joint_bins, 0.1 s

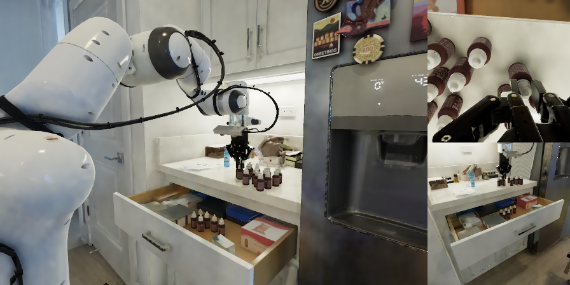R joints -5 38 -7 -75 4 117 6, 739 -134 67, 7 -2 -100, 34 94 0, 19. Camera -183 -369 278, 93 36 -12, 36 -93 0

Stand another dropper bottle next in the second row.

129 121 128 120 127 129 130 0
